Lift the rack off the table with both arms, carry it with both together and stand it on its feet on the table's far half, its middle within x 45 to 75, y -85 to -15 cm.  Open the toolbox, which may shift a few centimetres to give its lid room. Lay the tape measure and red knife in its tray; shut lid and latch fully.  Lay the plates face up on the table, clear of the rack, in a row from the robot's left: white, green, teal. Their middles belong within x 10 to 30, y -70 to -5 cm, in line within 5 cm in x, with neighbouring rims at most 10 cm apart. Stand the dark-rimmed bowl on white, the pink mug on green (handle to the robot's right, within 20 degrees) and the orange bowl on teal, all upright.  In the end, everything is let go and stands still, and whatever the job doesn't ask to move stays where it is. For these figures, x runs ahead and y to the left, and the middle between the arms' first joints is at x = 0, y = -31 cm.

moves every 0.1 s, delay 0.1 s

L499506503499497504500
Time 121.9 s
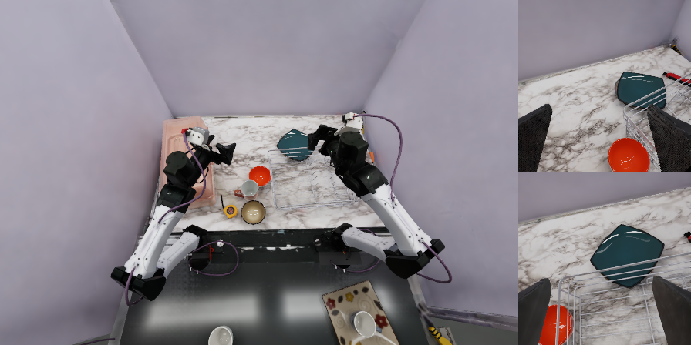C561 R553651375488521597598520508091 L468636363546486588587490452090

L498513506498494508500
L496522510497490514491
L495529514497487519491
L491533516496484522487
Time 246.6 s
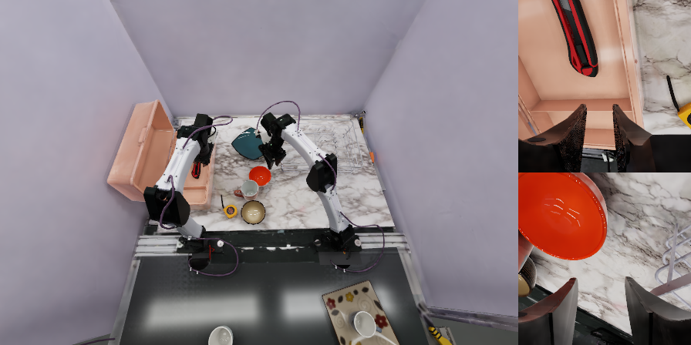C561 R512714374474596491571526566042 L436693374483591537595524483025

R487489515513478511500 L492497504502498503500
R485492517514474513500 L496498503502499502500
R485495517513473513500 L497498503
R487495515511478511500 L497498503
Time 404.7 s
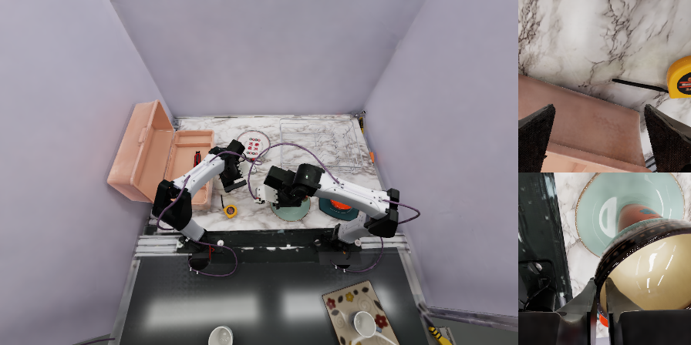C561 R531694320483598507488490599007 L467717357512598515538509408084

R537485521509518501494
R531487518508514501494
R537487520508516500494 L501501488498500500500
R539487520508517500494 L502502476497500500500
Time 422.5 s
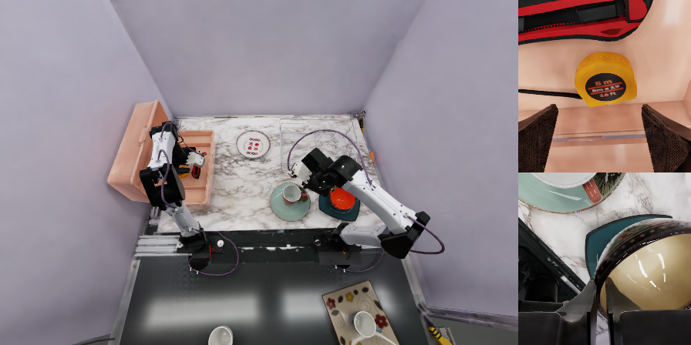C561 R559695333490597522536483592007 L411709372513599499493500400079

L537465504512505497487
L546464510517505496490
L549466513520505495493
L548472515521503494489
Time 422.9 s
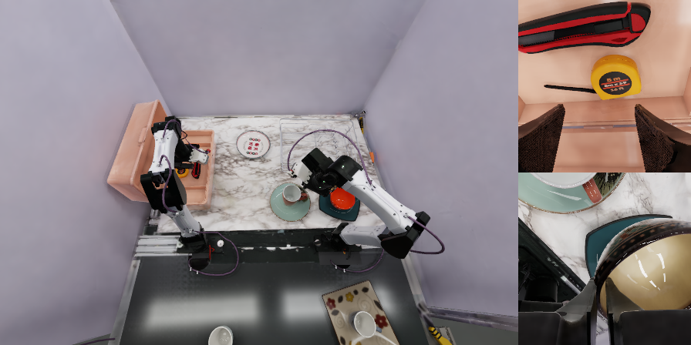C561 R559695333490597522536483592007 L421701373515599508486510401066

L546478518521503494490
L545480521521503494493
L547480523523503494490
L547480524525503493490
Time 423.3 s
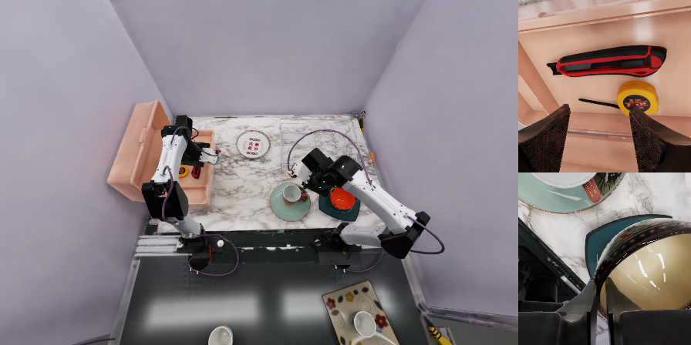C561 R559695333490597522536483592007 L433698376519596521481525405054

L543481523524502493493
L544482525524502493492
L545482528525502492492
L538484525522501493494
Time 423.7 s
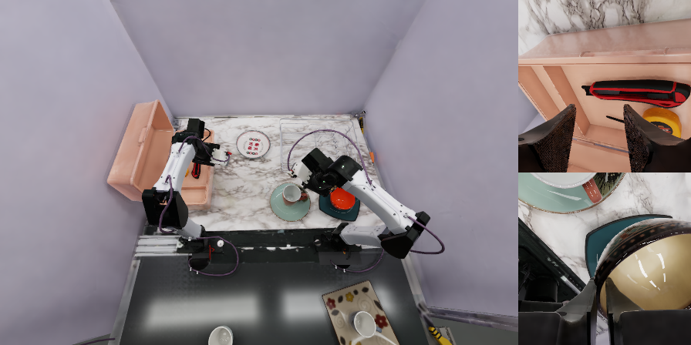C561 R559695333490597522536483592007 L444698379523592533477538410043

L537485525523501493500
L537485527524501493500
L539489527525502493500
L541491527526502493500
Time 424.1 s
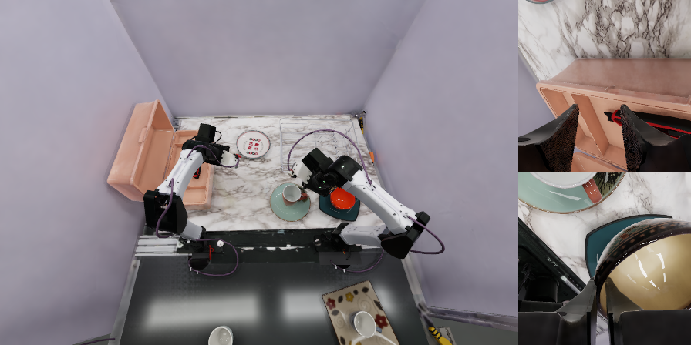C561 R559695333490597522536483592007 L457702383530585544474551418040

L537493528526501493500
L535492528526500493500
L533491529526500493500
L533492529525500492500
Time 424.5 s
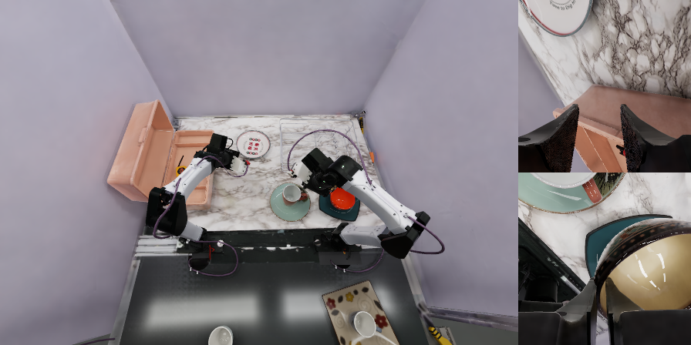C561 R559695333490597522536483592007 L467709386534577553471563428040

L532497528524500492500
L531502527522500492500
L530506526520500492500
L530505525520500492500
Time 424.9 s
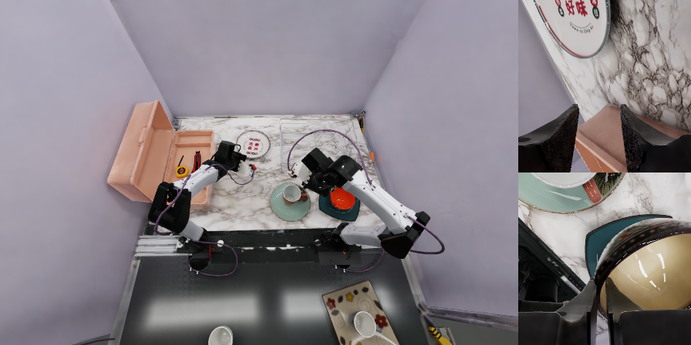C561 R559695333490597522536483592007 L474716389537570560470571436040

L525500524519499492500
L520497522517498492500
L515494521515498493500
L512494519513497493500
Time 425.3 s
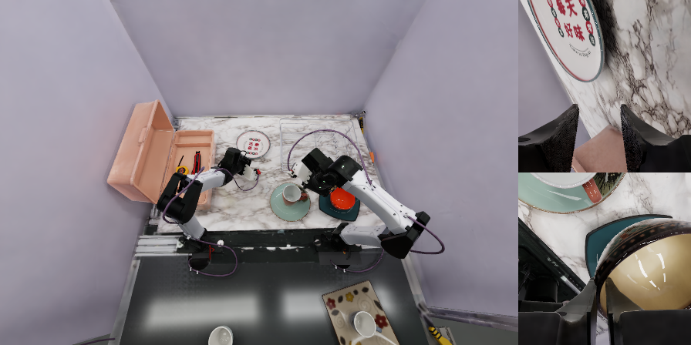C561 R559695333490597522536483592007 L479724392540565565470576442040

L510490515511498494500
L509493512509498494500
L509492511508498495500
L508495511507498495500
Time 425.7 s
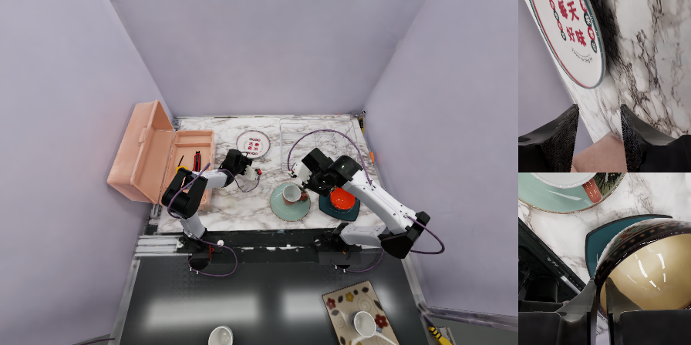C561 R559695333490597522536483592007 L480727395540561568471579446040

L507494509506498495500
L507493508507498495500
L507492508507498495500
L507495509507498495500
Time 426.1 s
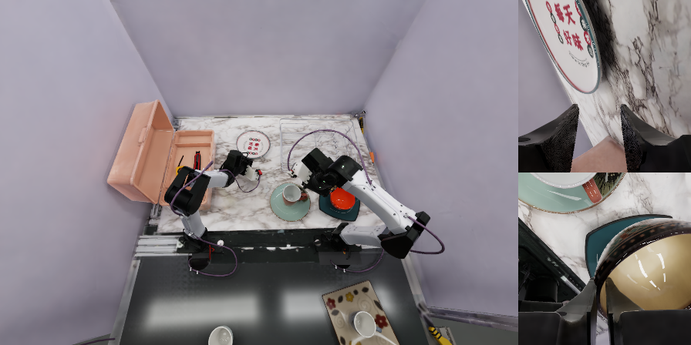C561 R559695333490597522536483592007 L481729395540561568471579446040

L507496509506498496500
L507495508506498496500
L506491508506498495500
L506487507507498495500
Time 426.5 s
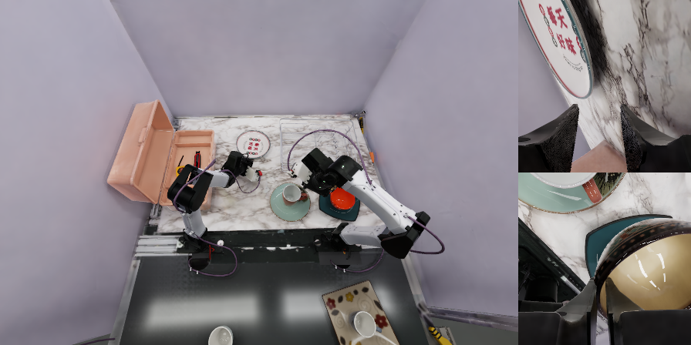C561 R559695333490597522536483592007 L481732396540561568471579446040

L506486507506498495500
L506487506506498495500
L506487506506498496500
L506487506506498496500
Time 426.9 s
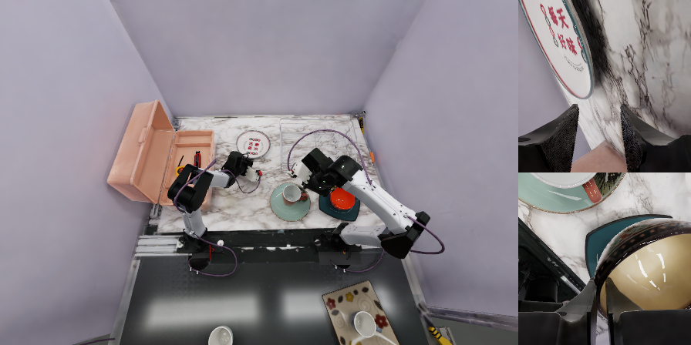C561 R559695333490597522536483592007 L481732396541560569472580447040

L505489506505498496500
L504492504504499497500
L501495503502499498500
L501498502
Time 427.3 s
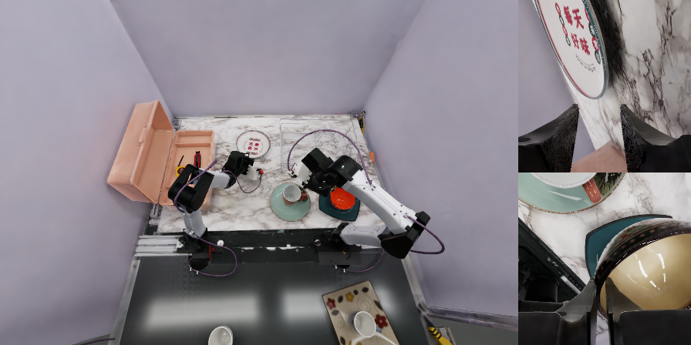C561 R559695333490597522536483592007 L482729398541556572475583450040

L500500500
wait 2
L501504502
L503507504
L504510507
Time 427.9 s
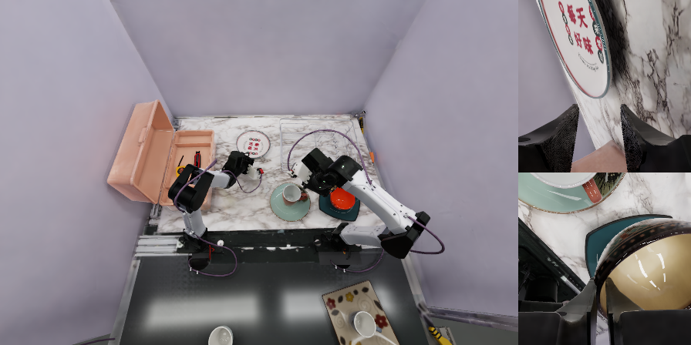C561 R559695333490597522536483592007 L482730398541556572476583450040

L505509510
L507504513
L508499516504500498500
L508497517503500498500
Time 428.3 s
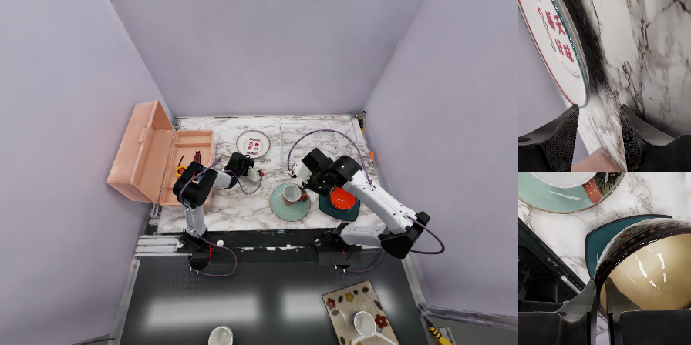C561 R559695333490597522536483592007 L483735399541558571475582448040

L508498515
L507498513
L506499512
L506499511
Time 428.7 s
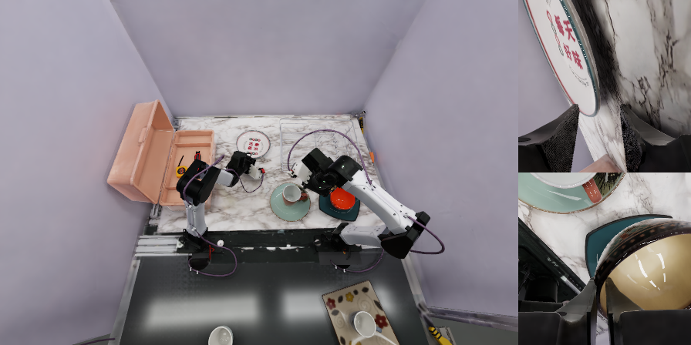C561 R559695333490597522536483592007 L485735402541555572476583450039

L506499511
L506499511
L506499511
L506499511
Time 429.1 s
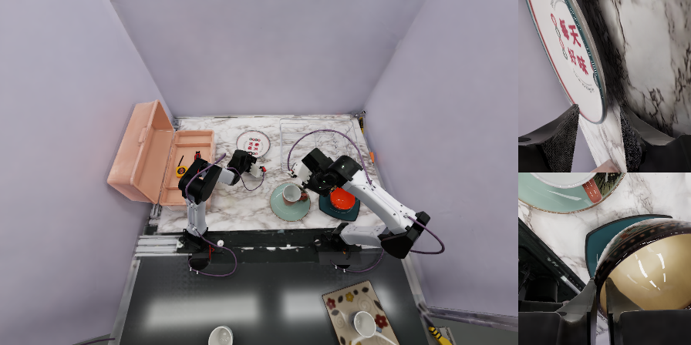C561 R559695333490597522536483592007 L486735405541555573477584451039

L506500511
L506500510
L506500510
L504500507
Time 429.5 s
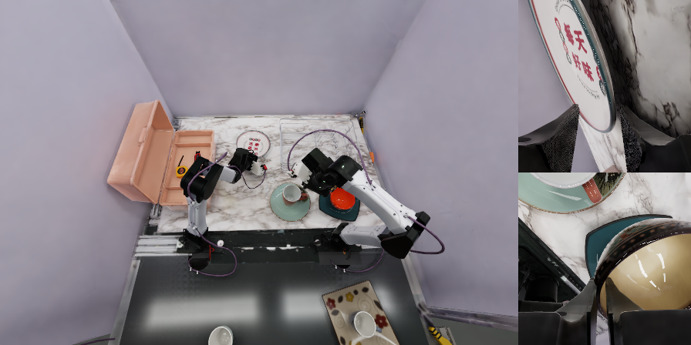C561 R559695333490597522536483592007 L487735407541554573477584451039

L503500505
L502500503
L502500503
L502500503
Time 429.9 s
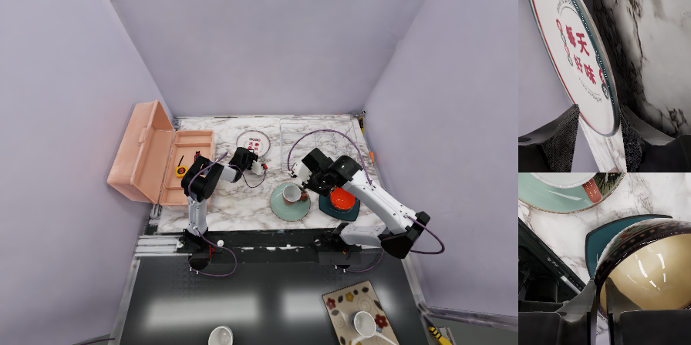C561 R559695333490597522536483592007 L488735408541555573477584451039

L502500502
hold
hold
hold
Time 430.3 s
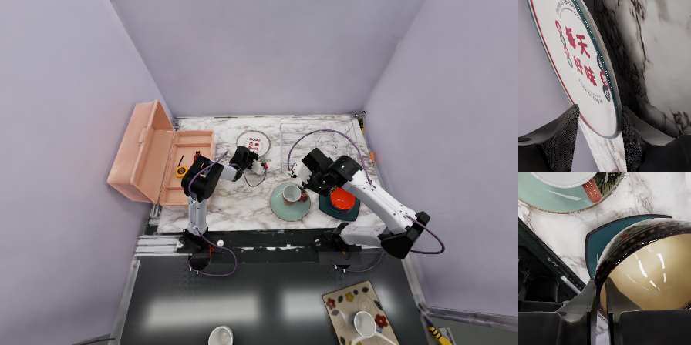C561 R559695333490597522536483592007 L488735409541556572476583450039

hold
hold
L501500500500501500491
L500500500500501500491
L500500500501501500493
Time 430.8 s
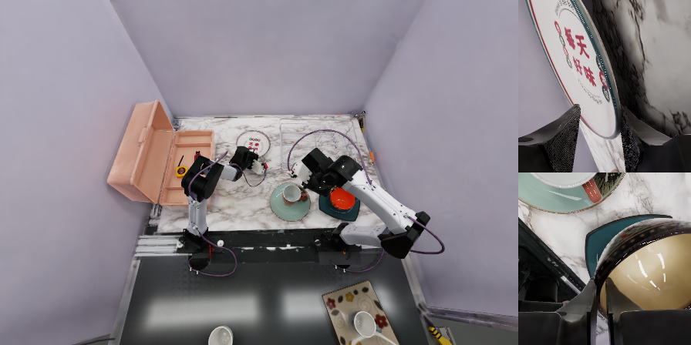C561 R559695333490597522536483592007 L488736409541557572476582449031

L500498501
L501498501
L500498501
L500498501501500500490
L500498501501500500490
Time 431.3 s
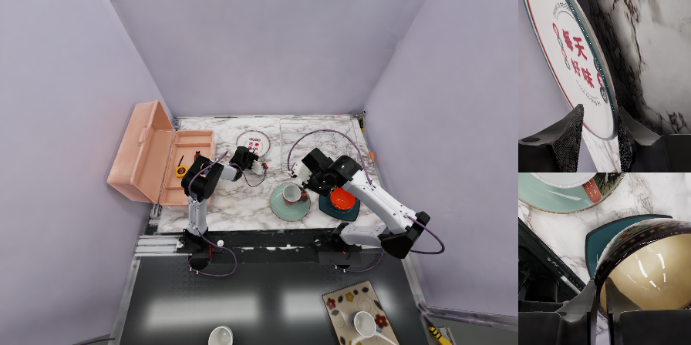C561 R559695333490597522536483592007 L488736409541557571476582449029

L501497501502500500493
L500495501
L500495501
L500495502
L500495502502500500490
L499496501502500500490
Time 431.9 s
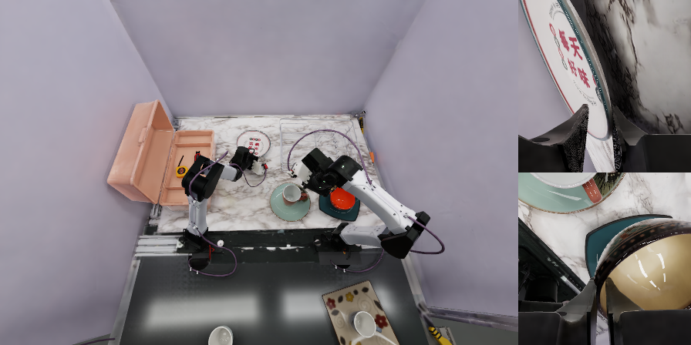C561 R559695333490597522536483592007 L488736408541557571475582448020

L499496501502500500493
L500496501
L500497500
hold
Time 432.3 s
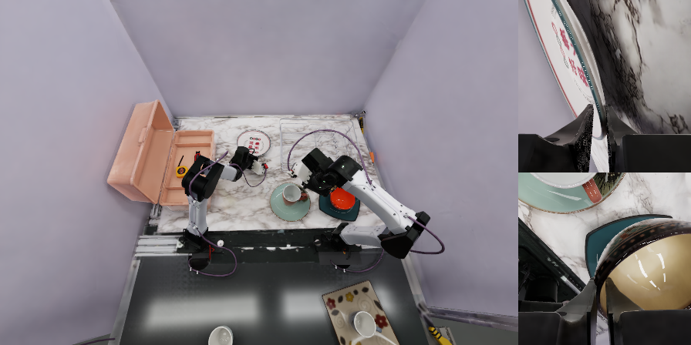C561 R559695333490597522536483592007 L488736409542556572476583450013

L499499500500500500487
L499499500500499500487
L499499500500499500494
hold
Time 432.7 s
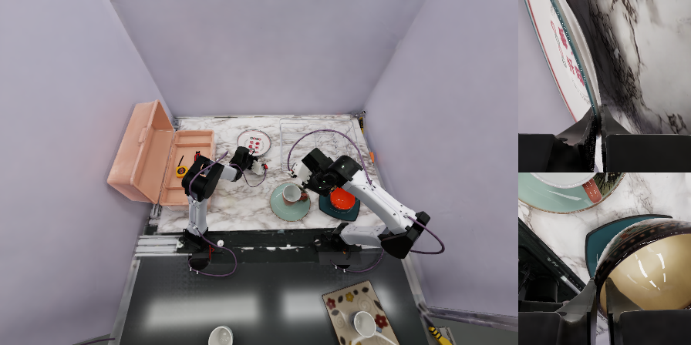C561 R559695333490597522536483592007 L488736409542556572475583450005

L499498501
L499498501
L499498501
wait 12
L500495500501500499496
L500491500503500499496
L500486499504500498496
L499482499505500497496
L499475497507501497496
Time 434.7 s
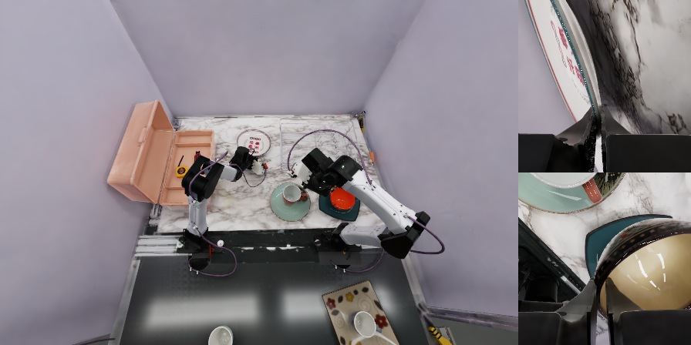C561 R559695333490597522536483592007 L488736408541556572476583449005

L500469497508501496496
L500462498510501496496
L501456499511501495496
L501453500512501495496
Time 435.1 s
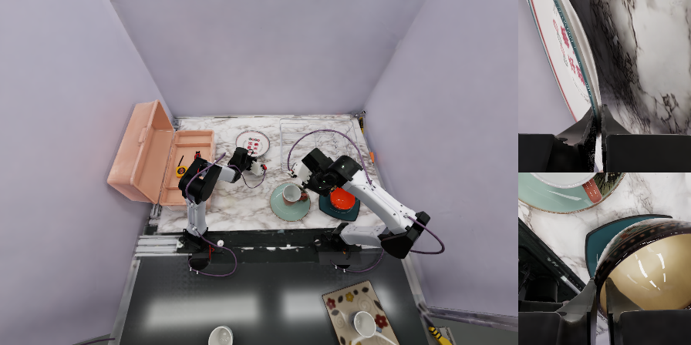C561 R559695333490597522536483592007 L486732406541555573477583450005

L502453500511502495496
L503462501510502495496
L503472502508502496496
L503481502507502497496
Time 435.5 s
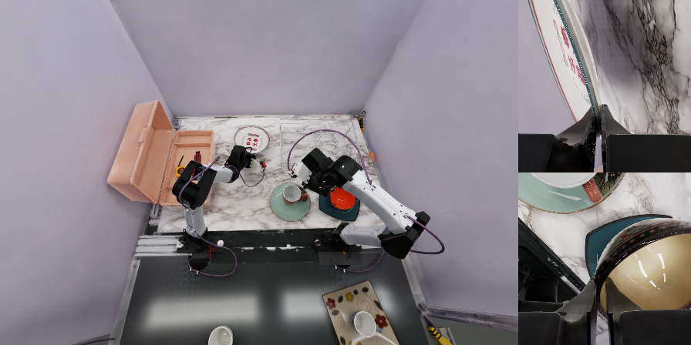C561 R559695333490597522536483592007 L486724406542550575479586454005

L504485502506502498496
L504484502506502497496
L505483503506502497496
L504482503507502497496
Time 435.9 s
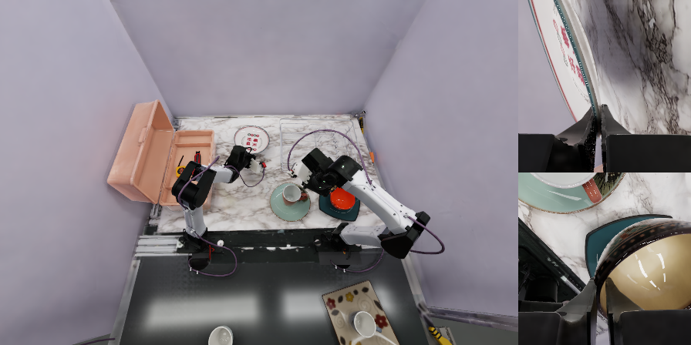C561 R559695333490597522536483592007 L486725405542551575479586453005

L504482504507502497496
L505484504506502497496
L505487504505502498496
L504492503503502499496
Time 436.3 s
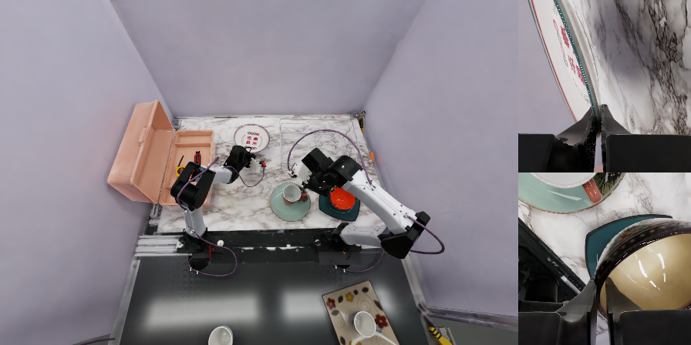C561 R559695333490597522536483592007 L486721406543547577480588457005

L502497501
L501499501
hold
hold
